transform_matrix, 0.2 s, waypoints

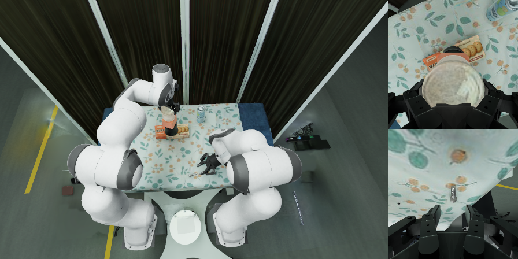R 254 -96 72, -21 68 -71, -95 -30 0, 40. L 537 88 278, 0 0 -100, -35 -94 0, 78. Camera -106 -23 1238, 47 -3 -88, -3 -100 2
right matrix: 0.213 -0.954 -0.210 0.254 -0.672 -0.299 0.677 -0.096 -0.709 -0.004 -0.705 0.072; gripper: 0.040
left matrix: 0.938 -0.346 0.002 0.537 -0.346 -0.938 0.004 0.088 0.000 -0.004 -1.000 0.278; gripper: 0.078

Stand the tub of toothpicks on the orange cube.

right matrix: 0.217 -0.952 -0.217 0.248 -0.674 -0.307 0.672 -0.077 -0.706 0.001 -0.708 0.048; gripper: 0.041
left matrix: 0.938 -0.346 0.002 0.535 -0.346 -0.938 0.000 0.089 0.002 -0.001 -1.000 0.269; gripper: 0.038
